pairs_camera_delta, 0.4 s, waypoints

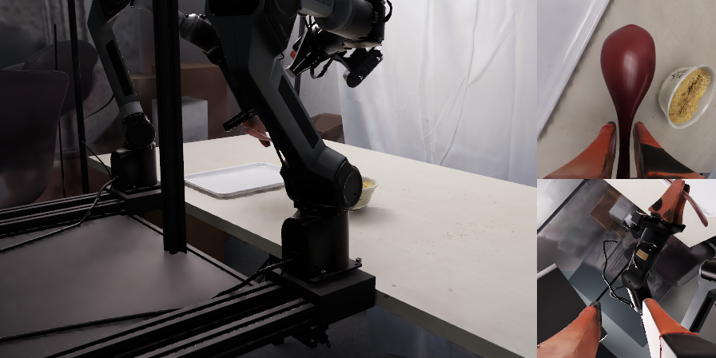R 69 -238 1092, -33 -5 94, -66 73 -19, 35. L 3 -86 1313, 44 90 -3, 82 -41 -41, 11. Camera 377, 0 -97 -26

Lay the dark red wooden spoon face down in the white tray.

R: position x=+0 y=+2 z=+1 rotation rx=+0.4 ry=-0.2 rz=+0.1 grip=-1 | L: position x=-40 y=+30 z=+80 rotation rx=+24.9 ry=+12.1 rz=+11.2 grip=-11
